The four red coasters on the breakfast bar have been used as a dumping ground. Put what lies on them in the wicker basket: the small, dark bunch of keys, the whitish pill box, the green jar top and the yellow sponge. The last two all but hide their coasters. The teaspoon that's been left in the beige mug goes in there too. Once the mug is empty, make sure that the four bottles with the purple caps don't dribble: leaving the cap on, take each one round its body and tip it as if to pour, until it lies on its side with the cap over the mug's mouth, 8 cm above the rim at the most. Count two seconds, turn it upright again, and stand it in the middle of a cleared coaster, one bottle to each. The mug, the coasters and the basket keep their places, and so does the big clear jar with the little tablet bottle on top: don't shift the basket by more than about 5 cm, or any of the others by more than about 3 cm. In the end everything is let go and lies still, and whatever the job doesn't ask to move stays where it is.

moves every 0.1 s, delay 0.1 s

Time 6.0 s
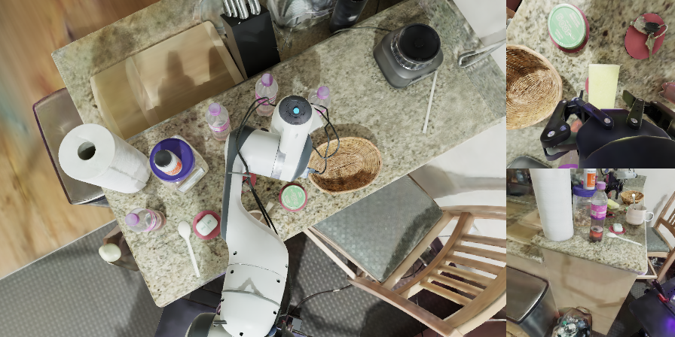C581 R522764309500600499404500529086e495680193

R498512497
R498511496
R498510496
R498508495
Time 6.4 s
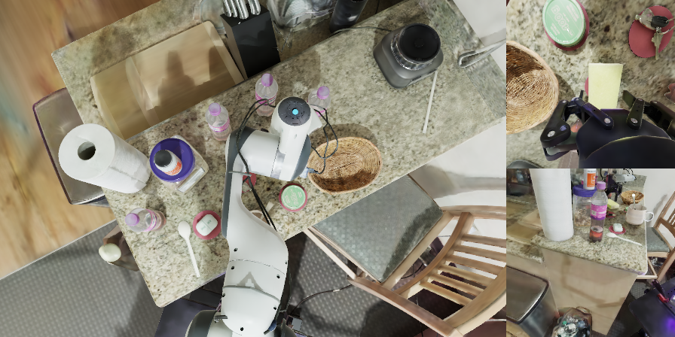C581 R522768310500600499404500529086e495681194

R498508495
R498508495
R498506495
R498504495
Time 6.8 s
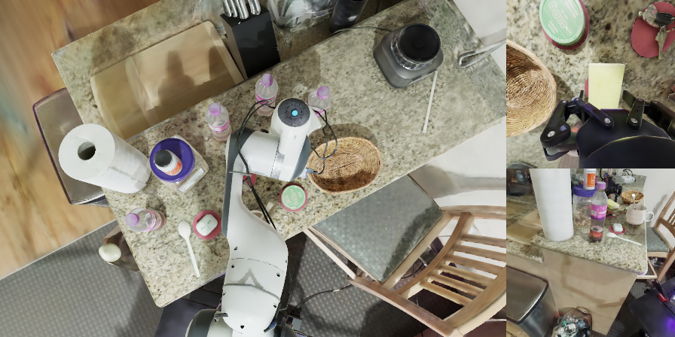C581 R522770310500600499404500529086e495682194

R498503495
R498502495
R498501495501500500460
R497500495501500500460
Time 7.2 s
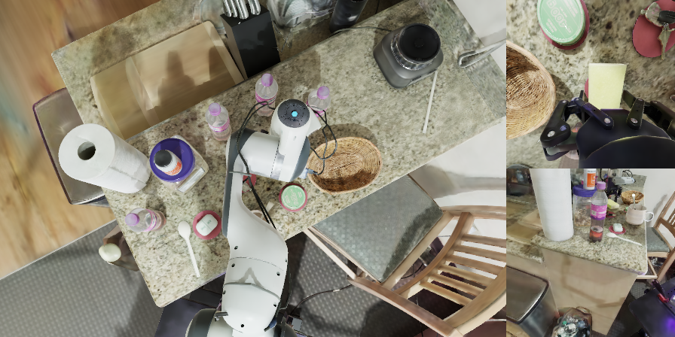C581 R522771310500600499404500529086e495682194

R497498495500500501460
R498496495500500501460
R498497496500500501460
R499499498500500501460
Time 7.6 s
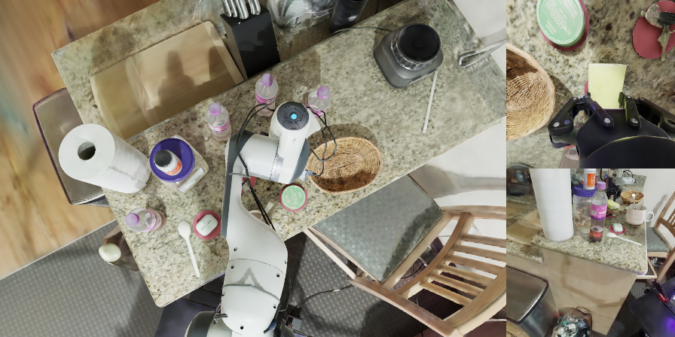C581 R522771309500600500404500529059e495681193

R499500500500500500460
R499500501500500500460
R500500502
R500500502
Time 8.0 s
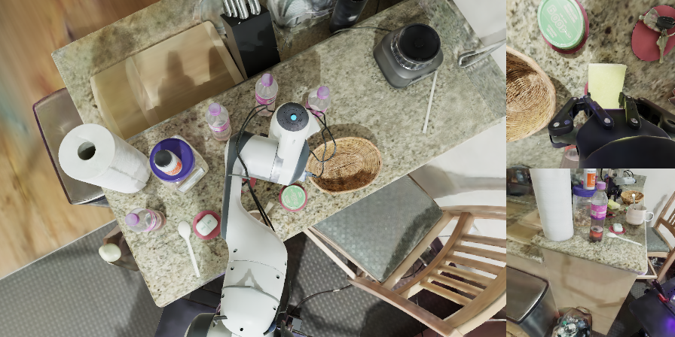C581 R521771308500600500404500529059e495680193

R501500502
R501500502
R501500502
R501500502
R501500502
R501500502
R501500502
R501500502
R501500502
R501489502
R501478502
R502463497500505500490
R502452490500509499490
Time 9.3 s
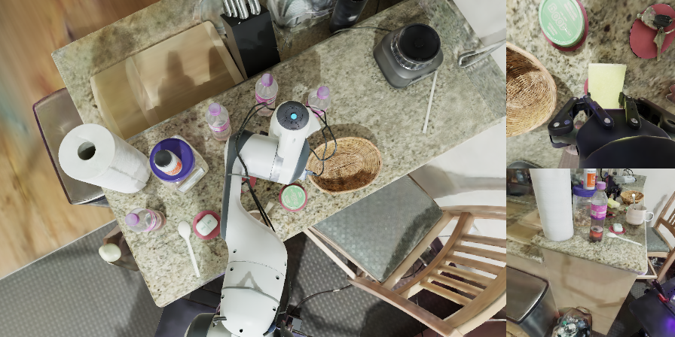C581 R521769309500600501404500529059e495680193

R507448483499516499490
R512448477499521499490
R522459474498523500490
R531470473498523501490
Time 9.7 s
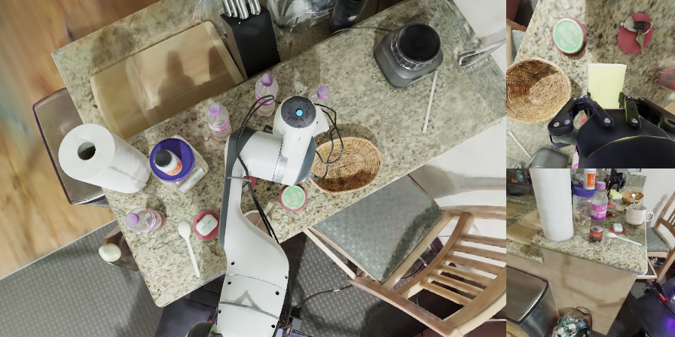C581 R525753307502600503410501544059e495675189

R528483477498518501490
R532493478497517502490
R535498479497517503490
R540499480497518503490
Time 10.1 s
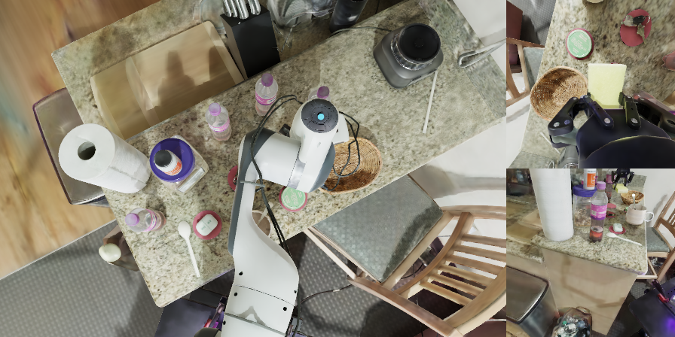C581 R535746303503600502420501560059e496672186

R529499484498513503490
R531499487498513502490
R532500489498514502490
R538501489498516502490
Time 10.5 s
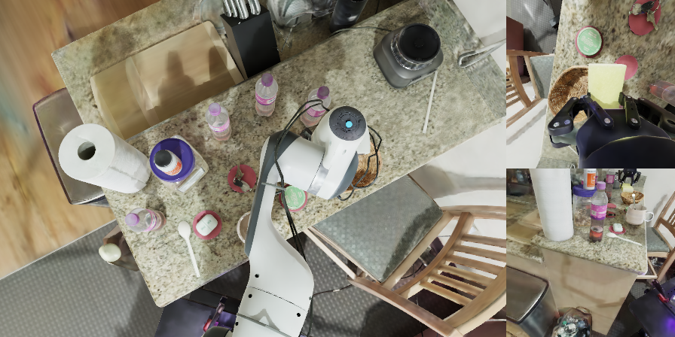C581 R545746299502600502428500570059e499672186

R543507490498519503490
R546514492498521503490
R536515495498517502490
R528523498498517501490
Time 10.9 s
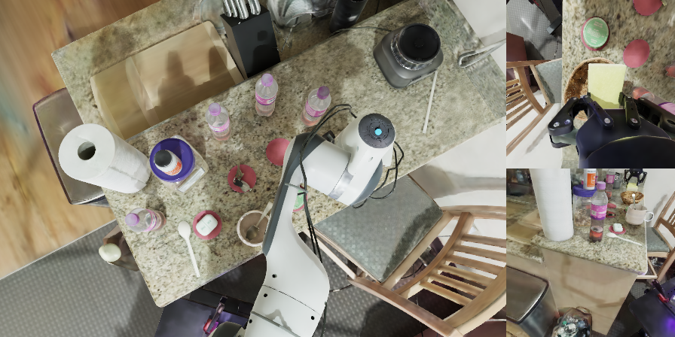C581 R557746296500600502442499581059e503674186

R521529500498518501490
R515535502498517500490
R513536503499515500490
R510529503499511500490
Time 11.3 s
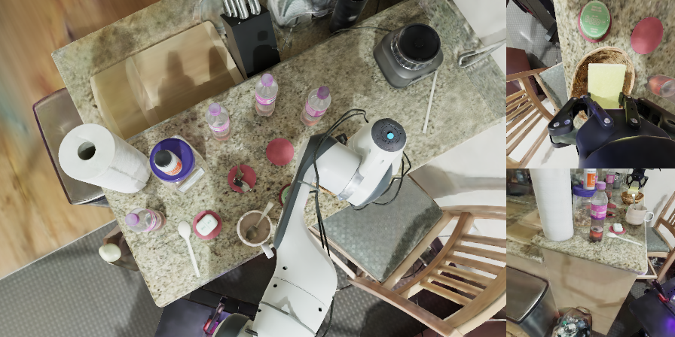C581 R565754294500600500458500591059e506678189

R507526502500507500490
R505522501500505500490
R503520500500504500490
R502517499500503501490
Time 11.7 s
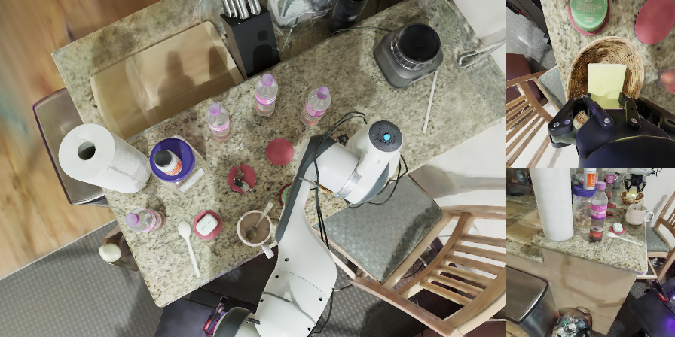C581 R567761295500600500465500594059e507681191

R501516498
R501515497
R501515497
R501515497
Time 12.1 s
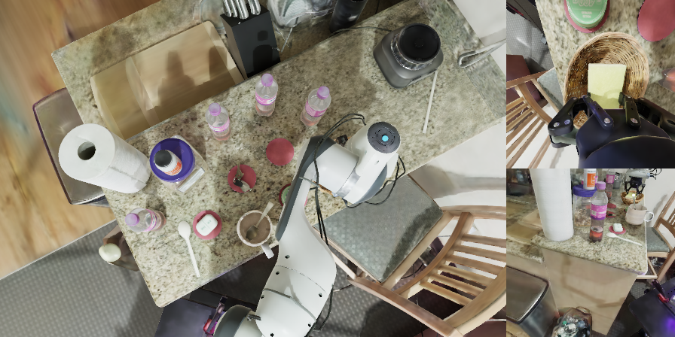C581 R567764296500600500466500594059e507682191

R501516497
R500513497
R500511497
R500508497
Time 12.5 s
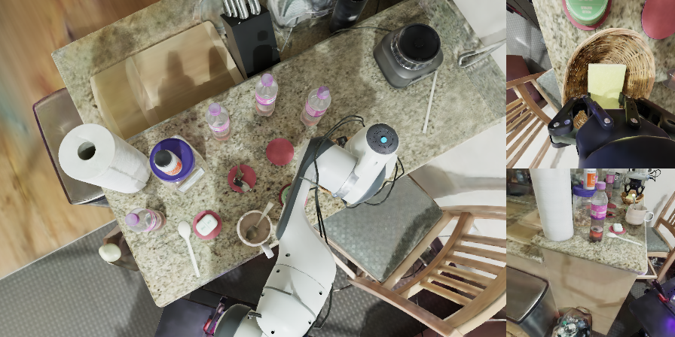C581 R567767296500600500466500594059e507682192

R499506497
R499506497
R499506497
R499505497
R499503498
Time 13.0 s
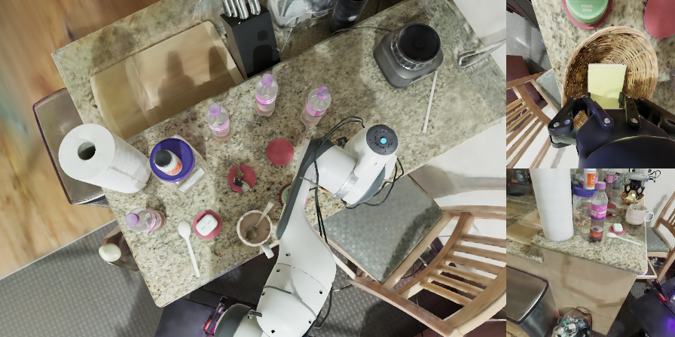C581 R567768295500600500467500594059e507682192

hold
hold
hold
hold
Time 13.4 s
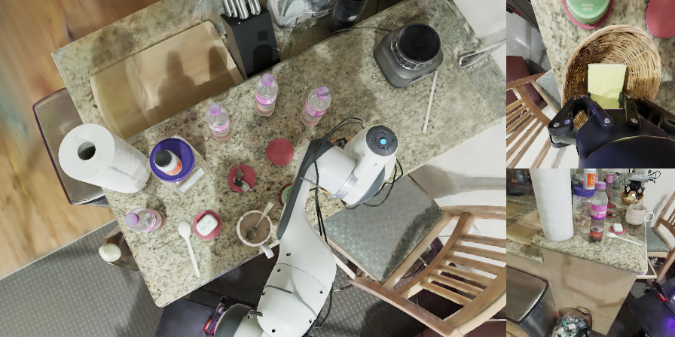C581 R567769295500600500467500594059e507682192

hold
hold
hold
R500498500500500499521
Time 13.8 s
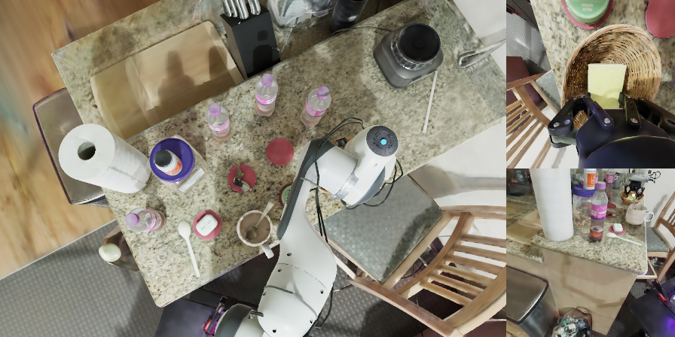C581 R567769295499600500467500594059e508682192

R500498500500500499521
R500498499499500499521
R500498499499500500515
R500488498499500500506
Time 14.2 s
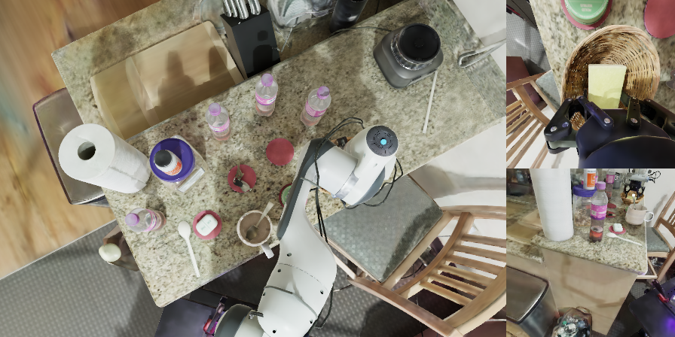C581 R567769295499600501467499594077e508682192

R500477498
R492464496500498498500
R485453494501495496500
R470449489503490492500
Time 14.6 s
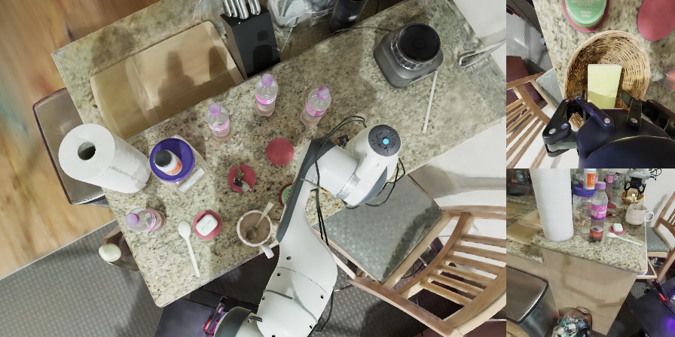C581 R567763296500600502467498594079e506679190

R456449482504487490500
R446454473505484488460
R442460465505482487460
R447469459505484489463
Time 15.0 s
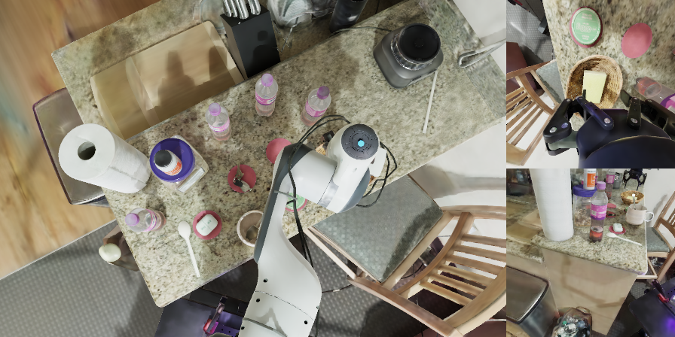C581 R555747295510599508455497589072e499668181

R454477457505486491472
R462481458505488492481
R466483460505489493490
R467483463506489493500
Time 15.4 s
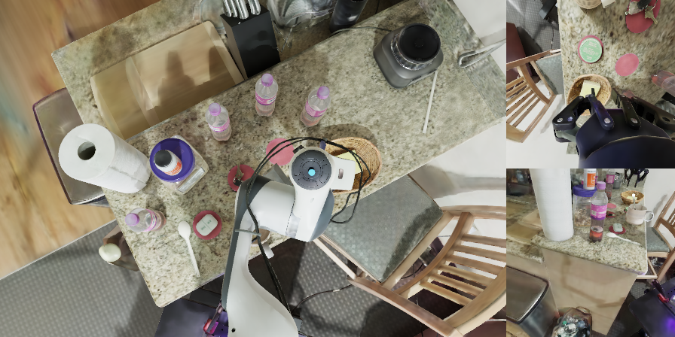C581 R540738287519597515442498581040e492655163

R466482466507490493500
R465481467508490493500
R464481467508490493500
R464481467508490493500
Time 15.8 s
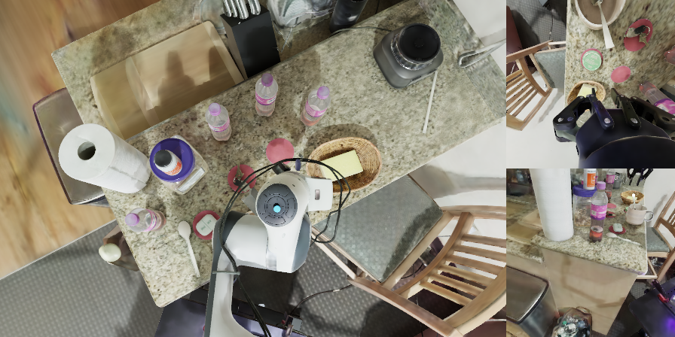C581 R529732279524594524433498574039e490649147

R465486466509489493500
R466491465509489493500
R469495465509489493500
R480498474506493495500
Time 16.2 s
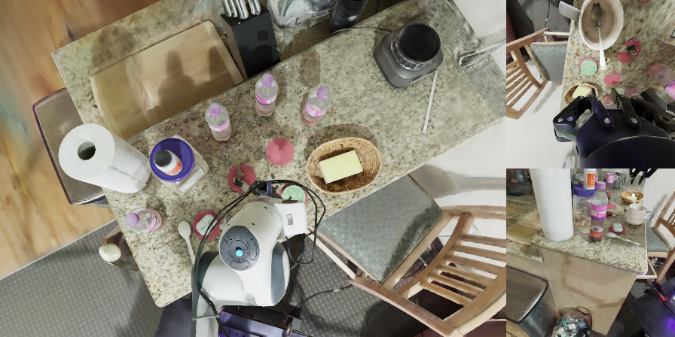C581 R518728270528590534425498566039e490646131

R485502477505494496500
R489504481505494496500
R491506484505495496500
R493506486504496496500
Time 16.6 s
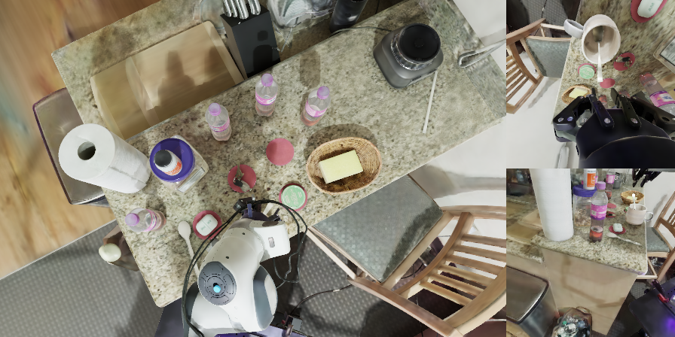C581 R510729263529586541420498560039e490646121

R497503489504497496500
R501503493503498497500
R504503495503498497500
R505504497502499498500
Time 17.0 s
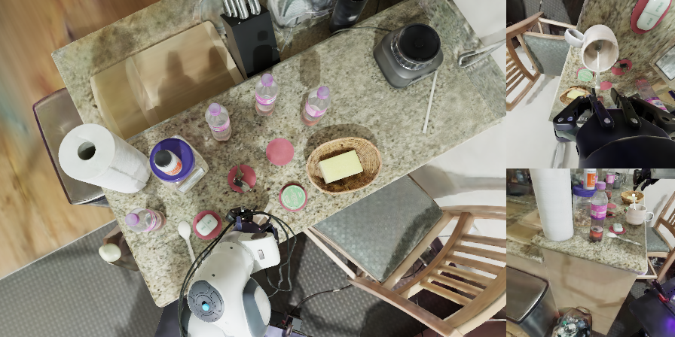C581 R507731259530584545417499556039e490647116

R505505499502499498500
R505505500502499498500
R506503501502499498500
R507500501
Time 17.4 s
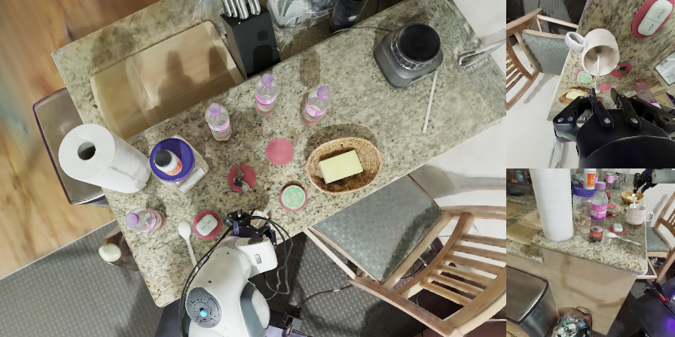C581 R505734258530583547416500554039e490647114

R508498502
R509496503
R509495504
R509496504
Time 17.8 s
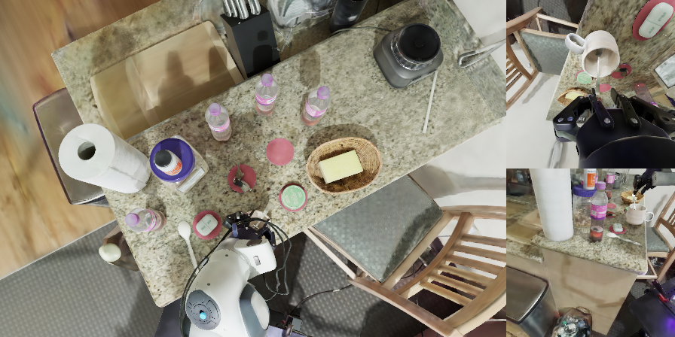C581 R505735257530583547415500553039e490647114

R509496504
R508496504
R506497504
R503497504
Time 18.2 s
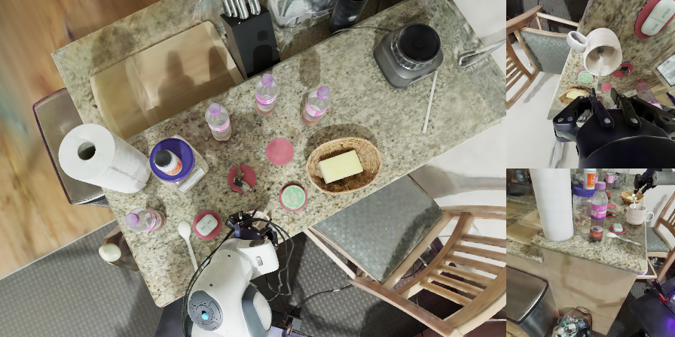C581 R507734257530582548416500554039e489647114

R501498503
R501498503
R501500503
R500501502
